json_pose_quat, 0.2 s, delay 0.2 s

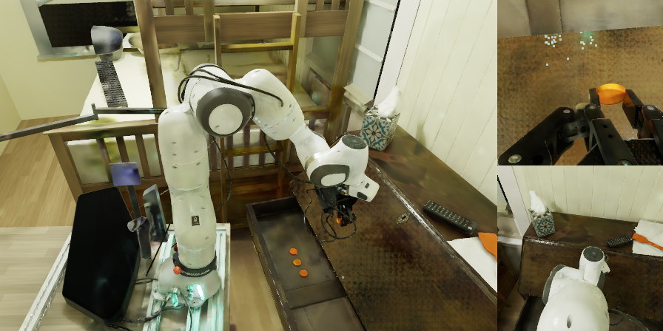R 479 131 181, 9 9 -99, -12 99 8, 30. Camera 129 -658 1015, 3 80 -60, 100 -4 0
{"arm": {"position": [0.479, 0.131, 0.181], "rotation": [0.050, -0.058, 0.996, 0.043], "gripper": 0.030}}

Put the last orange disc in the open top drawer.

{"arm": {"position": [0.451, 0.080, 0.150], "rotation": [0.041, 0.052, 0.998, 0.012], "gripper": 0.000}}
